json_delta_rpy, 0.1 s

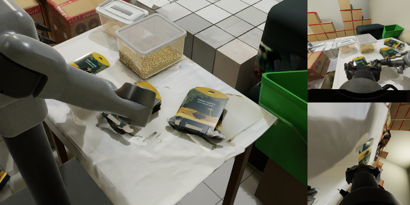R 387 255 17, 47 69 -54, -6 64 77, 0. L 294 345 212, 78 -20 -60, -26 -96 -2, 89. Camera -142 -837 1033, 45 54 -71, 77 -64 0

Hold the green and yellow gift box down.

{"right": {"position": {"x": 1.6, "y": 1.5, "z": -1.2}}}
